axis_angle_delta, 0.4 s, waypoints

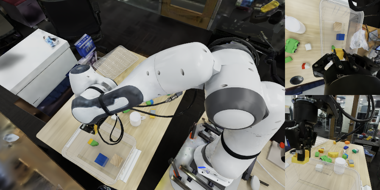R 529 266 209, -15 28 -95, -19 93 30, 32. Camera 203 311 939, 31 -40 -86, -79 -61 0

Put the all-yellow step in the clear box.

position: -1.0 8.6 -11.1; rotation: 0.60 0.60 -0.53 3.5; gripper: 0.0
